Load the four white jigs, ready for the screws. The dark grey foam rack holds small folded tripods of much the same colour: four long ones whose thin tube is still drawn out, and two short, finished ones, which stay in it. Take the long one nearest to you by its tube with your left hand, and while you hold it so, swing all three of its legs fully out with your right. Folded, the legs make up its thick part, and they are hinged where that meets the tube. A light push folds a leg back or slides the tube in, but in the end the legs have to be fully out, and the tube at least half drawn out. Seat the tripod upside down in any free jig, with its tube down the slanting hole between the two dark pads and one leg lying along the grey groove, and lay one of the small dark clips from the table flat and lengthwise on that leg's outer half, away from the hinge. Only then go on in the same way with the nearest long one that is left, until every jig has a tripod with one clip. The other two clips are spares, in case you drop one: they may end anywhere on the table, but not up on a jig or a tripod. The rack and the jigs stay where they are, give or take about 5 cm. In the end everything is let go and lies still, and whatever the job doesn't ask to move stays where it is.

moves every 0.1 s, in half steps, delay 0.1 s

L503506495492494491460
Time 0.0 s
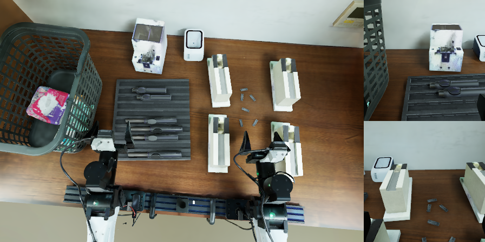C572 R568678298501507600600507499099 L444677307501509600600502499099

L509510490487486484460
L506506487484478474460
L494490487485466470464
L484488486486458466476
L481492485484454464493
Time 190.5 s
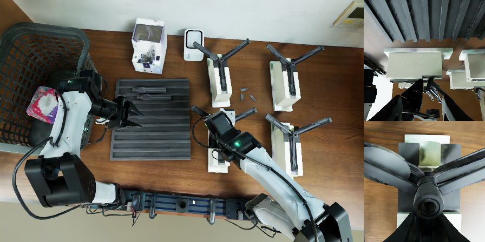C572 R538697301505591541600498494019 L467680308570571494507502600035

R506512497
R506512497
R506512497
R506512497
R506512497
R506512497
R506514497
R506512497
R506512497
R506512497
R506512497
R506512497499500496514
R506514497499500496514
R506512497497500496512
R505514493
R505512493
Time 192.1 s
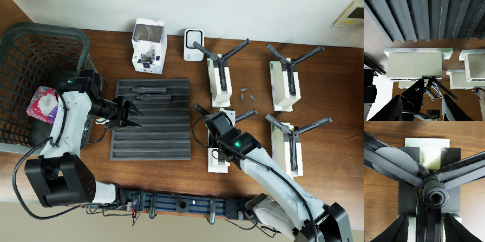C572 R538697302505590543600498494031 L467680308570571494507502600035

R505512491
R503490493502500502500
R503468493511500506500
R503440493516498510500
R502412498523496515500
R506398513513488508508
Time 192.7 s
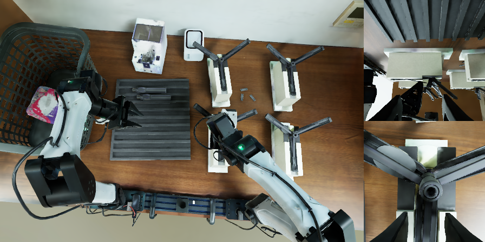C572 R540693300502588547600500495031 L467680308570571494507502600035

R511392531505478503508
R512418561502472502500
R513454577500468500500
R509484565497470496500
R505488568500470498500
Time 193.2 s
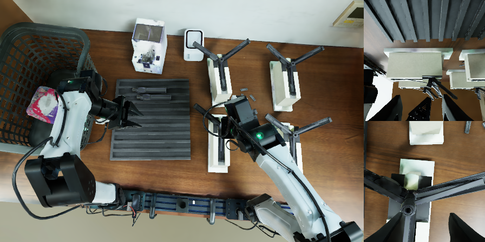C572 R546684310500590543600498504039 L467680308570571494507502600035

R507484578502470500500
R508482574504474501500
R512486573502474500500
R516486576502472500500
R516484572504476501500
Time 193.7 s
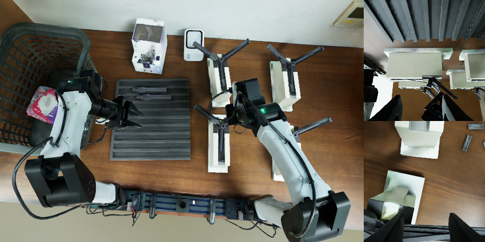C572 R552688323498592538599496516039 L467680308570571494507502600035

R523488569504474499500
R528486572504472499500
R527484568504476499500
R533488564502474500500
R536492561500474500500
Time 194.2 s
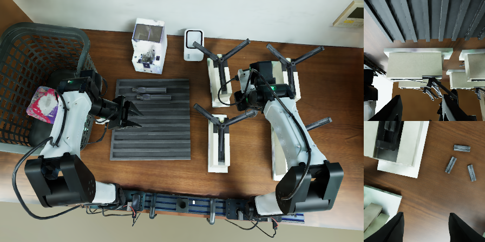C572 R560691334495594534596495528039 L467680308570571494507502600035

R535490555502476500500
R539494552502476498500
R541494554502474498500
R539492552502476500500
R543502550500474498500
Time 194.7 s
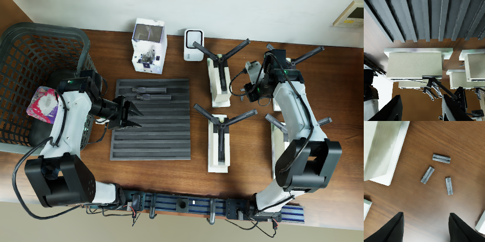C572 R572695344494595529592494539039 L467680308570571494507502600035

R543508552500472498500
R536508549502474498500
R525526539500474498500
R513536528500474498500
R506538525500476498500
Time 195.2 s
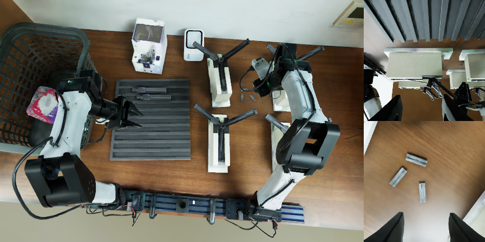C572 R580704349493597523586494551039 L467680308570571494507502600035

R502534522502482500500
R497526519502486500500
R494520515502490502500
R493522509500492502500
R491514508500494502500
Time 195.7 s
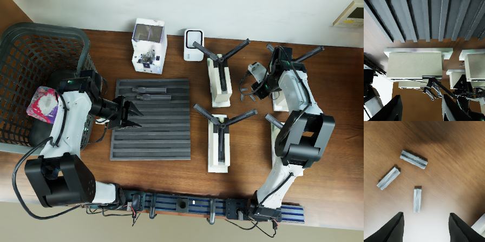C572 R581711351493597521581493558039 L467680308570571494507502600035

R492514501499496504500
R492516501
R490520502497498505500
R492522499495498505500
R492520499495498505500
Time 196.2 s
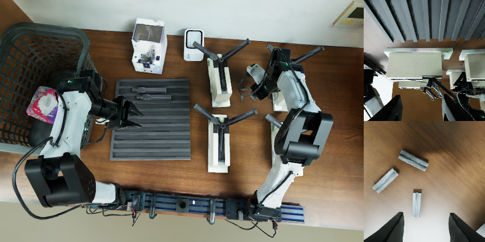C572 R581715351493598519580494559039 L467680308570571494507502600035

R490514502
R490506504
R492500503
R492500503
R490500504
R490500504
R492500503
R492500503
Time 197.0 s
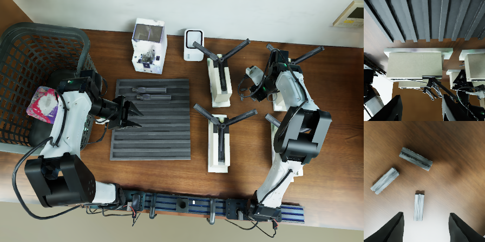C572 R581716351492598518580496560039 L467680308570571494507502600035

R492498503
R495498505
R497496505
R499496504
R499494504
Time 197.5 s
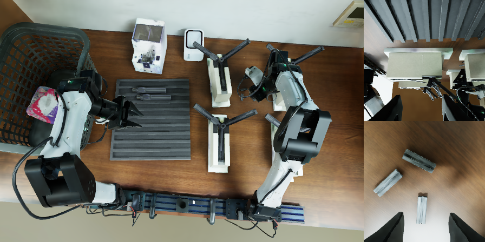C572 R580717350491598517580497560039 L467680308570571494507502600035

R499494504
R502512500496504501500
R504530497492510501500
R503538493490508502500
R500536490490508502500
R501530492492506501500
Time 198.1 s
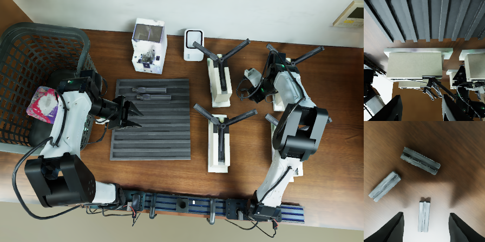C572 R580723350490599513581501559039 L467680308570571494507502600035

R501532492492504501500
R501524492494504501500
R501522492494504501500
R501522492494504501461
R501522492494504501461
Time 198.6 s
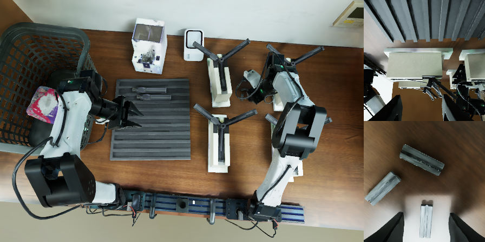C572 R580724350490599512581501558015 L467680308570571494507502600035

R500522490494504501485
R500522490494502501492
R500522490494502501492
R500522490494502501492
R502484500502502500492
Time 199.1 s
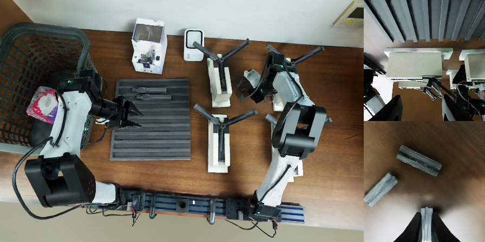C572 R580724350490599512582501557008 L467680308570571494507502600035

R503448508510502498492
R504412510510506498492
R504376512512512500492
R506338525518518499492
R507354533524514498492
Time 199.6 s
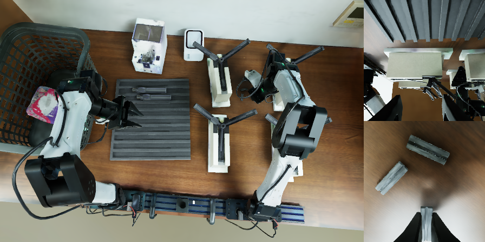C572 R580718348489599507584505554008 L467680308570571494507502600035

R507342533526514498492
R501338518520518501492
R496326511520522501492
R496356515524516498492
R477368494524518498492
